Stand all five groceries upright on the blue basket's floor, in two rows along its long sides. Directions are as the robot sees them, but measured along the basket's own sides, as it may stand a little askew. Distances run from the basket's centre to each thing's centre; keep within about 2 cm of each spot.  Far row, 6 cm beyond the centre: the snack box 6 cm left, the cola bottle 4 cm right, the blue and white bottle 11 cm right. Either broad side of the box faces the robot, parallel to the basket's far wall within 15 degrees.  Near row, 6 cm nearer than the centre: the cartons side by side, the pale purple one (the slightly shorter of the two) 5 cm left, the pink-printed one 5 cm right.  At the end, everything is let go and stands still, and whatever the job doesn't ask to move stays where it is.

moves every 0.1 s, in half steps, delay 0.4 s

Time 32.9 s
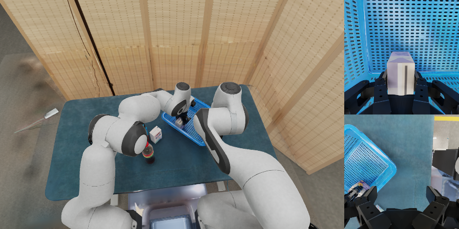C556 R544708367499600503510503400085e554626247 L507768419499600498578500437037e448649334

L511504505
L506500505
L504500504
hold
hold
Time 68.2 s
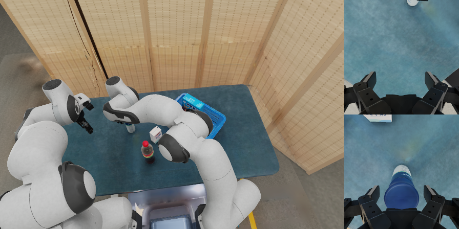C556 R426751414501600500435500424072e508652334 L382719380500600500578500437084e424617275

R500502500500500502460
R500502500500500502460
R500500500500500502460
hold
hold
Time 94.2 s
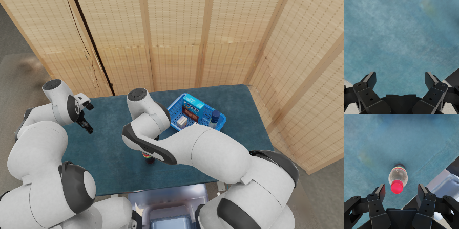C556 R466714363501600501578500437058e545618279 L382719380500600500578500437084e424617275

R473520507
R475524507
R475526509
R475522509
R475518509
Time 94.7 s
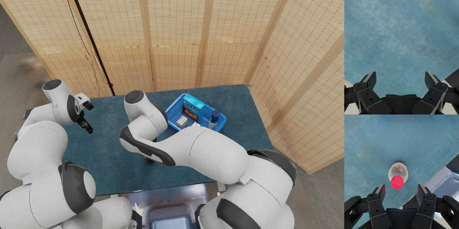C556 R463715361501600500577500437058e545618279 L382719380500600500578500437084e424617275

R475514509
R477512509
R481510508
R487506509
R493502507
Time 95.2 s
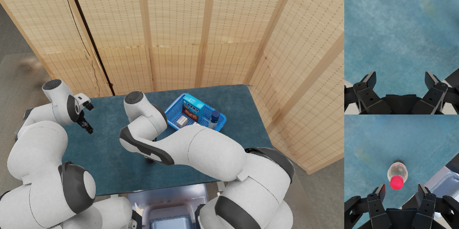C556 R463717361501600499577499436058e544618281 L382719380500600500578500437084e424617275

R497498508
R502496504
R502496502
R504498500
R504500498
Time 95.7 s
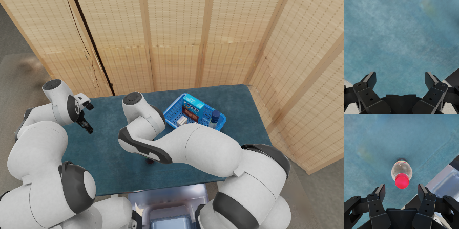C556 R460719361500600499576500435058e543618283 L382719380500600500578500437084e424617275

R504500498
R504500498
R504500498
R506500501
R506500501
R504500498
R504500498
R504500498
R504500498
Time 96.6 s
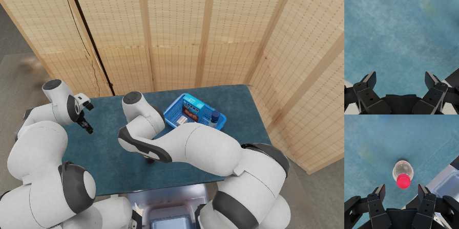C556 R460718362499600499576500435058e543618283 L382719380500600500578500437084e424617275

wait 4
R504520496
R507536495
R507546495
R500548500
R494544503
R489538505
R487532507
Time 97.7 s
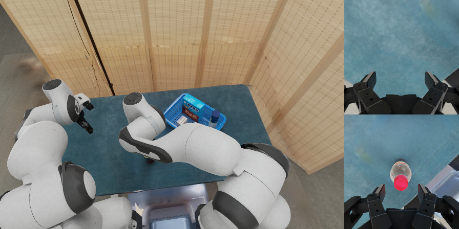C556 R461720361501600499576498435058e543618284 L382719380500600500578500437084e424617275

R487530507
R485528504
R485522504
R485522504
R485520504
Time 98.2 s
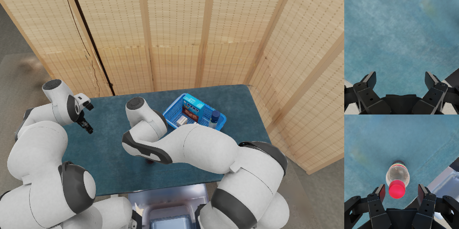C556 R463727360501600498576498435058e542618285 L382719380500600500578500437084e424617275

R485518504
R485514504
R485510504
R485510504
R485508504
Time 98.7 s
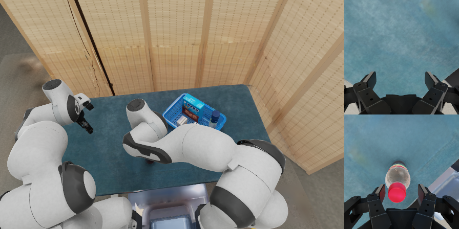C556 R463729361501600498576498435058e541618286 L382719380500600500578500437084e424617275

R490508503
R494506501
R498504502
hold
hold
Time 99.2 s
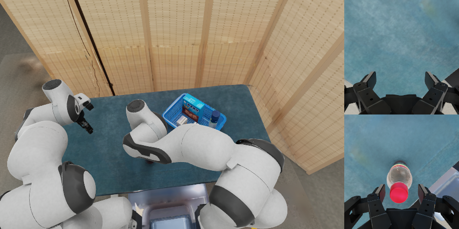C556 R461730361500600499576499435058e541618287 L382719380500600500578500437084e424617275

hold
hold
R502498500502500498460
R502498500502500498460
R502498500500500500460
R500498500500500500460
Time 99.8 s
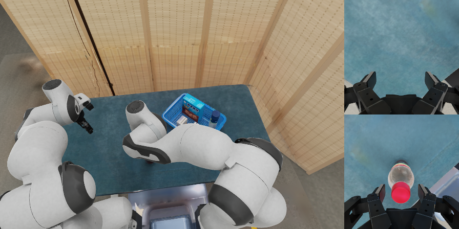C556 R461731361500600499576500435058e540618287 L382719380500600500578500437084e424617275

R502498500500500500466
R502498500500500500471
R502498500500500500471
R502498500500500500471
hold
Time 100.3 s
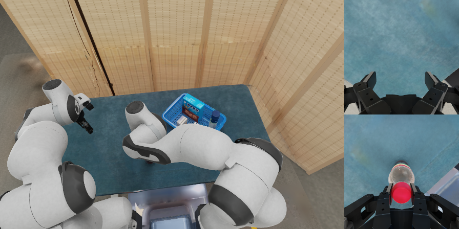C556 R461731361500600500576500435029e540618287 L382719380500600500578500437084e424617275

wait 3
R500484500
R500470500
R504442500
R506412503
R533394526
R559388549
R576404561
R579422563
R572438557496496504490
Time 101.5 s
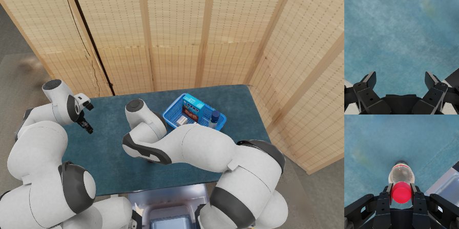C556 R462727362501600501576499435029e542618285 L382719380500600500578500437084e424617275

R565446552496494502490
R563446549496494502490
R563444551496494502490
R564442554
R568440556
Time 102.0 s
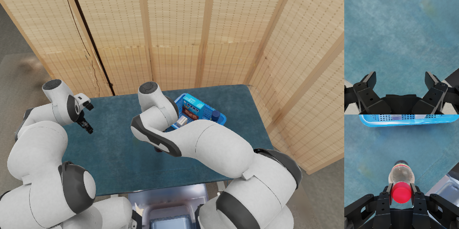C556 R476714373501600502575500434029e546618280 L382719380500600500578500437084e424617275

R568440558
R568442558
R568442558
R568444558
R568446560
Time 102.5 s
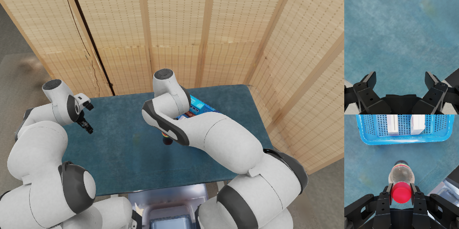C556 R491707384500600500575500434029e548617281 L382719380500600500578500437084e424617275

R567448564
R565450566
R565452568498494500490
R565452568498494500490
R567452568496494500490
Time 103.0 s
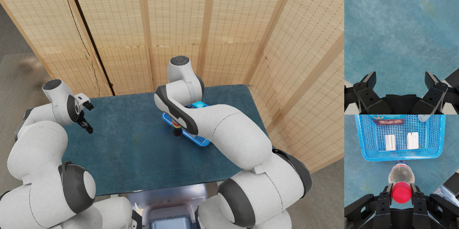C556 R504700392500600501575501434029e549617282 L382719380500600500578500437084e424617275

R567452568496494500490
R568452570496494500490
R568452570496494500490
R568452570496494500490
R568454570496494500490
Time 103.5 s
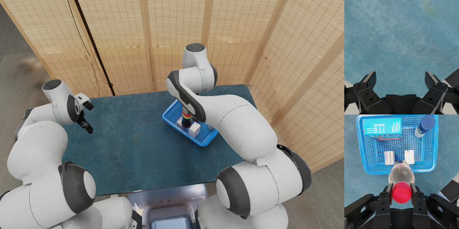C556 R517694403500600501575501434029e550617286 L382719380500600500578500437084e424617275

R568454572496494498490
R564460570498494498490
R559464565498494498490
R550470556496494500490
R541474547496494500490
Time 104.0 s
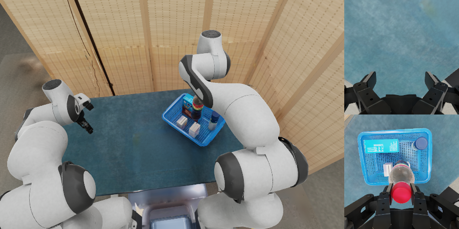C556 R531688413500600501575501434029e550618294 L382719380500600500578500437084e424617275

R532476540496494500490
R520476533498494500490
R513484526498494500490
R508490521498494500490
R506496517498494502490
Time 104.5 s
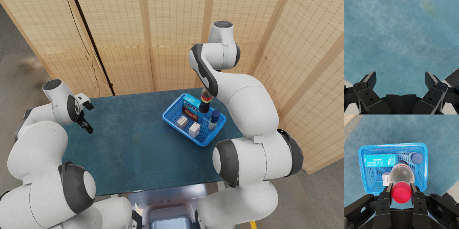C556 R543685423500600501575500434029e550619302 L382719380500600500578500437084e424617275

R508498517
R508500519
R506498519
R502492518
R500488518
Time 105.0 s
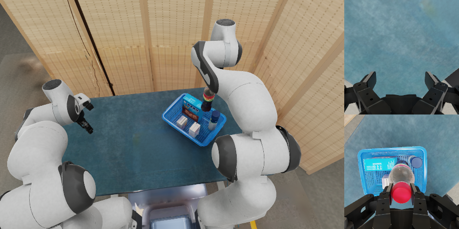C556 R545686425501600500575500434029e550620304 L382719380500600500578500437084e424617275

R498486518
R498484518
R498484518
R496486516
R495490509
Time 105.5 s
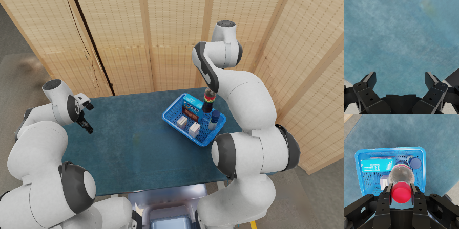C556 R547688425501600499575499434029e550621306 L382719380500600500578500437084e424617275

R493496505
R492500499
R494502495
R497500494
R499500494
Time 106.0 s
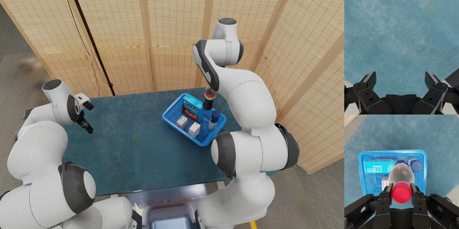C556 R547686428500600501576501436029e550621307 L382719380500600500578500437084e424617275

R501498494
R500498496
hold
hold
hold
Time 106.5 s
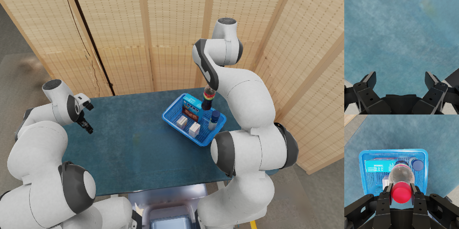C556 R546686428500600500577500436029e550621307 L382719380500600500578500437084e424617275

R502506498
R506512499
R506542499
R504570498
R502590500
R500604502
R500610502
R500604502
R500602500
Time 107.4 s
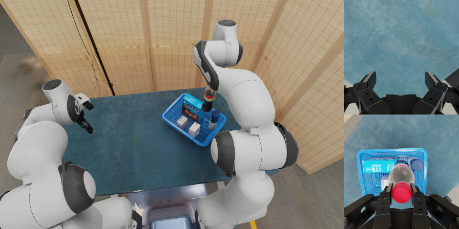C556 R547691427500600499576499435029e550621308 L382719380500600500578500437084e424617275

R500600500
R500594498
R500568498
R500560498
R498552500
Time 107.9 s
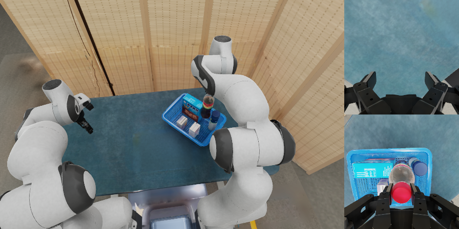C556 R547708427500600498576498435029e549622310 L382719380500600500578500437084e424617275

R498550500
R498548500
R498544500
R498538500
R498534500
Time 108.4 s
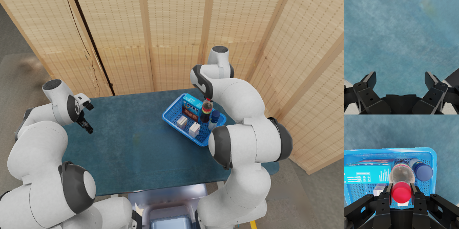C556 R547720427500600498576498435029e549623313 L382719380500600500578500437084e424617275

R498532500
R498528500
R498526500
R498526500
R498522500
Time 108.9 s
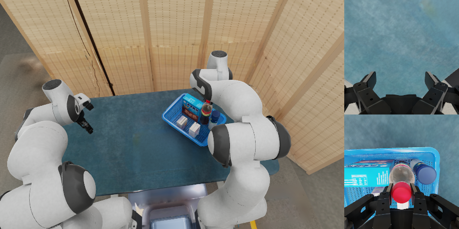C556 R547725427500600498576498435029e549624315 L382719380500600500578500437084e424617275

R498518500
R498514500
R498512500
R498510498
R498506498
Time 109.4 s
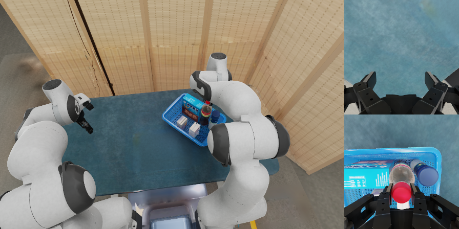C556 R547728427500600498576498435029e549624315 L382719380500600500578500437084e424617275

hold
R500500496
R500500496
R498500496
hold
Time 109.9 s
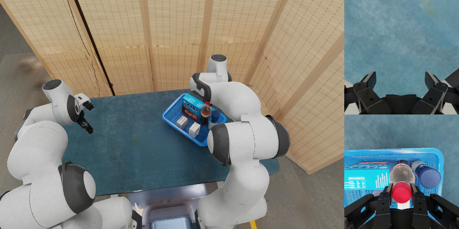C556 R547729428500600500576500435029e549624316 L382719380500600500578500437084e424617275

hold
hold
hold
R500502498498500498529
R500502498498500498529
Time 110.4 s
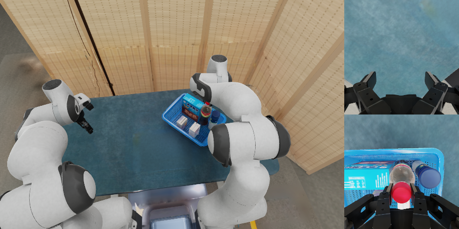C556 R547730427500600500576501436029e549624315 L382719380500600500578500437084e424617275

R500502498498500498529
R502502498498502498521
R504492498498502498511
R506480499
R506454497
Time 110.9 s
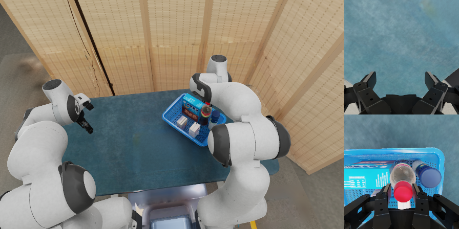C556 R546729427500600501577501436047e549624315 L382719380500600500578500437084e424617275

R506428497
R507400477
R509382459
R510404447496502498527
R510432445496502496527
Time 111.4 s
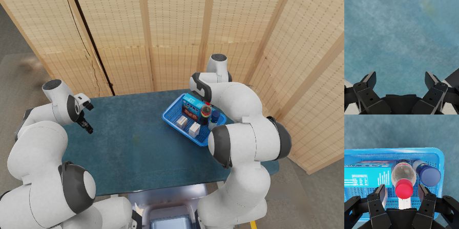C556 R546726427499600501577501436058e549623313 L382719380500600500578500437084e424617275

R512464449496502496523
R511488453495502493514
R511498459495502493500
R510500465495502493500
R510498469495504493500
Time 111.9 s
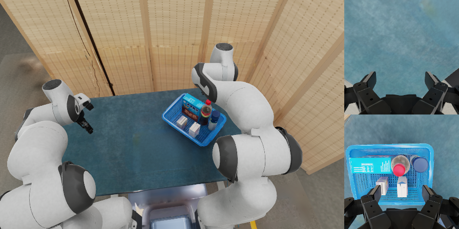C556 R546708421498600502577503436076e550620303 L382719380500600500578500437084e424617275

R510494469497504494500
R509492471497504494500
R509492471497504494500
R509496477496504496500
R510498481496502496500
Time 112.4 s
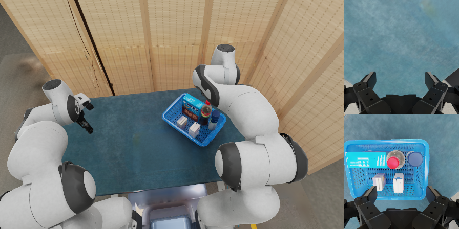C556 R546707416498600501577503436085e551619297 L382719380500600500578500437084e424617275

R510502487495502493500
R509504489495502493500
R509504491495502493500
R509504493496504496500
R507502495496504496500
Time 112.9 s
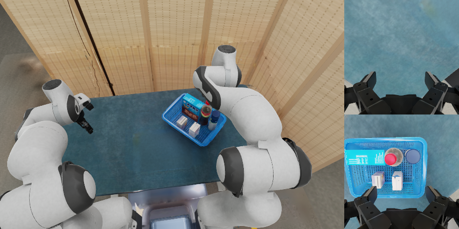C556 R546705413498600502577503436085e552618294 L382719380500600500578500437084e424617275

R504502496
hold
hold
hold
hold
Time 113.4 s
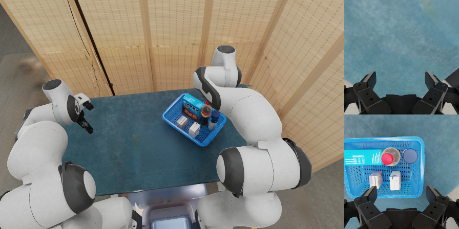C556 R547706412500600500576501436085e552618294 L382719380500600500578500437084e424617275

hold
hold
hold
hold
hold
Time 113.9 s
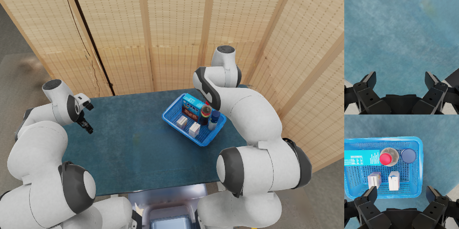C556 R548706412500600500576500435085e552618294 L382719380500600500578500437084e424617275

hold
hold
hold
hold
hold
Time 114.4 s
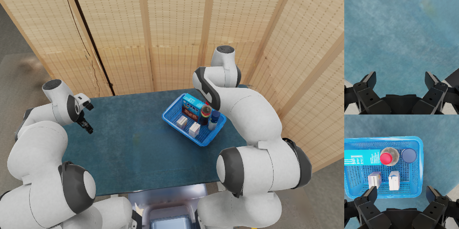C556 R547706412500600500576500435085e552618294 L382719380500600500578500437084e424617275

hold
hold
hold
hold
hold
